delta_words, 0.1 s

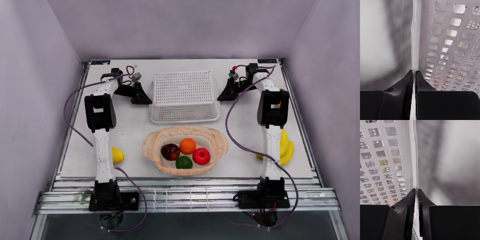R 183 924 662, -88 47 7, 47 88 5, 5. L -175 935 655, 87 48 9, 48 -88 0, 6. Camera 959, -2 86 50, 100 2 0

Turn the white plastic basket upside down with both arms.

R right 4 down 21 near 8 tipnear 4 tipleft 2 close 5 L right 7 down 11 near 4 tipnear 2 cw 1 tipright 3 close 6
